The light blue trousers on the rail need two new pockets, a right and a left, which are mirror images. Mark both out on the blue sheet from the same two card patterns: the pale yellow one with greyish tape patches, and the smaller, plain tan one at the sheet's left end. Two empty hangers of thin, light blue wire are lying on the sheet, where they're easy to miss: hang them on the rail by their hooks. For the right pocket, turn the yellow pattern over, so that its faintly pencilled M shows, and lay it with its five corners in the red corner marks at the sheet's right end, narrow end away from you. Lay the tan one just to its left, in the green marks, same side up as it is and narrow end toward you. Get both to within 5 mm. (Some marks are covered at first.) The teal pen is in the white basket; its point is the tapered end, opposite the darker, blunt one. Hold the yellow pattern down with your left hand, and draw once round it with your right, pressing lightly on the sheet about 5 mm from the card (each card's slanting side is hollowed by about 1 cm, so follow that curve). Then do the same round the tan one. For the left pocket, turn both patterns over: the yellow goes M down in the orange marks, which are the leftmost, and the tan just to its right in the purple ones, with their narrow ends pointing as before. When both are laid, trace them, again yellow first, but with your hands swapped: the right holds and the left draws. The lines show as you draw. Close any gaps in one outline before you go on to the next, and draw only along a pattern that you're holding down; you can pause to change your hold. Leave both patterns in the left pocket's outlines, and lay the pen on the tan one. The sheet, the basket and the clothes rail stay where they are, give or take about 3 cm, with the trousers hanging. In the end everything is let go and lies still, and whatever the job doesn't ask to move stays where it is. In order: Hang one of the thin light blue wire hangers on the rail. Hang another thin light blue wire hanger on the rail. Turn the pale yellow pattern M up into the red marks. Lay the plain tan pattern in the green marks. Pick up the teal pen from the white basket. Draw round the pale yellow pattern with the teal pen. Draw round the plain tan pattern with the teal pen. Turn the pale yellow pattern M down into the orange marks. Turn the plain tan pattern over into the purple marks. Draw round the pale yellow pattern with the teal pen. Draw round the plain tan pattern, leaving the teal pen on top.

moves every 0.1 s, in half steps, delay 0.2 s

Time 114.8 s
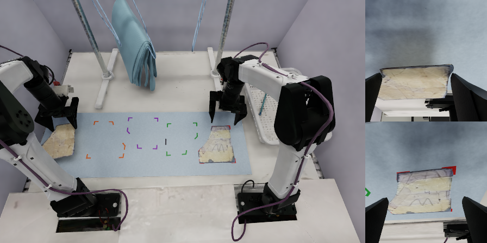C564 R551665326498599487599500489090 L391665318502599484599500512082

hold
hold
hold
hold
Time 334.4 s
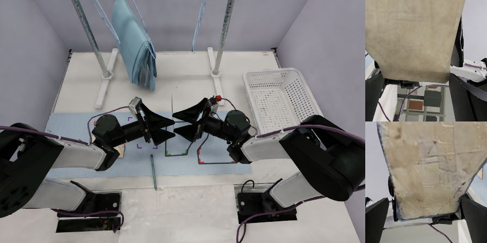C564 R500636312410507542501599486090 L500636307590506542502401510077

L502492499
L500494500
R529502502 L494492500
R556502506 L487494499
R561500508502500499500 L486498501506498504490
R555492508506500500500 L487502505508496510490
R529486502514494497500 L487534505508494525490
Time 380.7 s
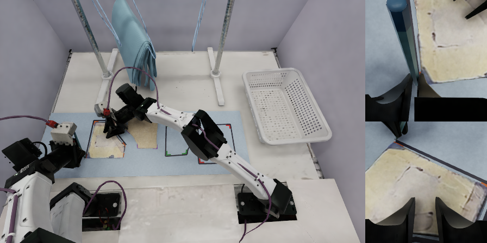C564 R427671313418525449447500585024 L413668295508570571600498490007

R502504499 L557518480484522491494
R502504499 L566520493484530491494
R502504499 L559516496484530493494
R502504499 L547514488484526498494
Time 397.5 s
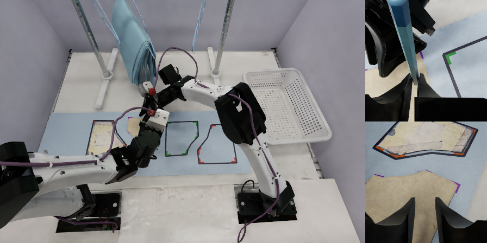C564 R465660327415525453451498587024 L483656320516534593593526474007

R499510470500492496500 L514534503504498516494
R500508478500494496500 L506528500503498514494
R498518484 L494522502506494509494
R496526491499498498500 L487518505506492504494
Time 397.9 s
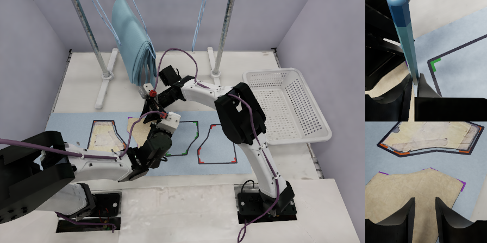C564 R466661326416526452450499587024 L489659321517532593592529474007

R494532496 L483522507506492504494
R495538498 L480516504505492507494
R497544497 L479506502504492505494
R500550494496500495500 L477500501504492505494
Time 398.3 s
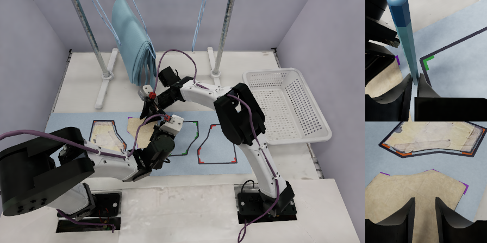C564 R465662325417526451448497586024 L491664321518532593591531472007

R501558491493500494500 L477502501505490507494
R503564490493500492500 L477502501505490507494
R501564491493500492500 L474502500503490507494
R503560490491500493500 L476504499503492507494
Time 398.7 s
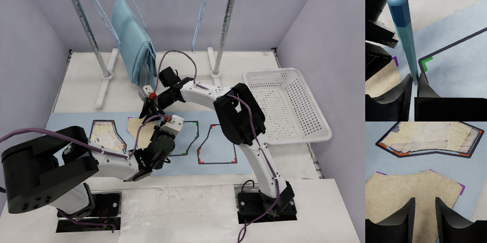C564 R465662325416526451449494586024 L491664321518531593591530473007

R502558488491500493500 L480506497500494506494
R502554488490500491500 L483506496500498506494
R502550488490500491500 L488508496
R502550488490500491500 L493506498
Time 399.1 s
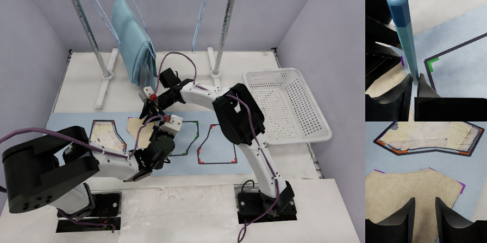C564 R464664325416525452449493586024 L489663322514530594592532476007

R503550490490500491500
R503546490490500491500
R502530493493500494500
R500508496
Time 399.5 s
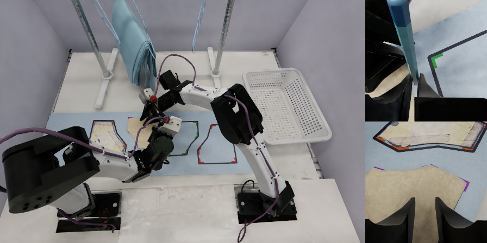C564 R465666325417526451448495586024 L488664321513530594591534476007

R500492500
R501490502
R501490502
R501492502
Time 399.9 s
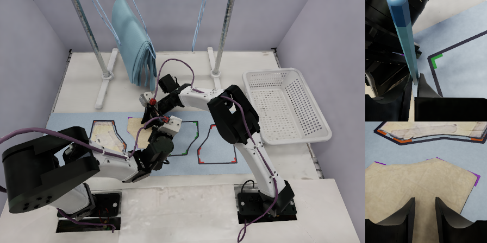C564 R465671323417526450448500586024 L488664321513530594591534476007

R501492502
R501492502
R501492502
R501492502
R501492502
R501492502
R501492502
R501492502
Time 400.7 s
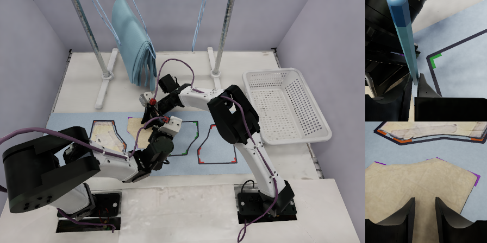C564 R465671323417526450448500586024 L488664321514530594591534476007

R501492502
R499492503
R499494503
R499494503
R499498503
R500504500499500498500
R502510499
R502514499497500497500
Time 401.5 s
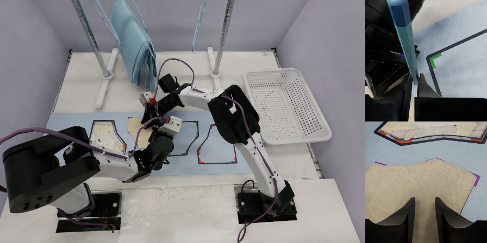C564 R465671323417526450448500586024 L488664321514530594591534476007

R500512500
R500512500
R498512501
R499512503
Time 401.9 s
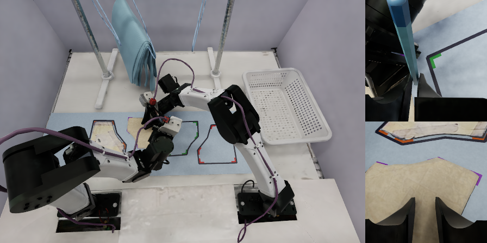C564 R465671323418527450448501586024 L488664321514530594591534476007

R498512501
R498510501
R498510501
R499510503
R499510503
R498510501
R498510501
R498510501
R499508503
R498508501
R500508500
R502508499
R502506499
R502506499
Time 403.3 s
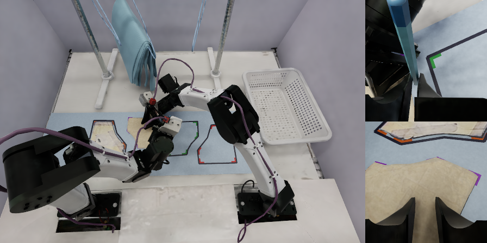C564 R465671323418527450448501586024 L488664321514530594591534476007

R501506497
R501506497
R501506497
R502506499
R502506499
R502506499
R501506497
R501506497 L498520494
R502506499 L494538490
R502506499 L484540481495500504494
R502506499 L473526474493498509494
R502506499 L480516456491506510494
R502506499 L487516441492510507494
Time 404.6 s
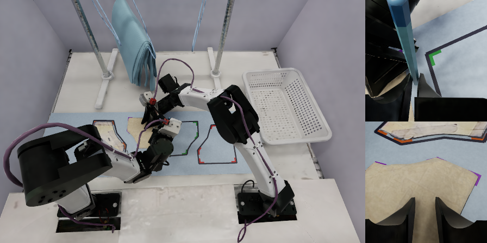C564 R465671323418526450448501585024 L488667321513530595591533477007

R502504499 L491518433492514507494
R502504499 L489522435493514509494
R502504499 L487522441493512509494
R502504499 L487522441493512509494
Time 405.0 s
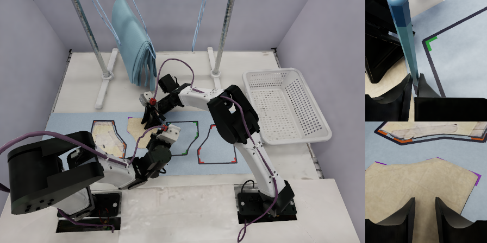C564 R465671323418526450448501585024 L487667316517530594590534473007

R502504499 L489520440492514507494
R502504499 L489520440492514507494
R502504499 L487520441492514507494
R502504499 L488520442493514509494
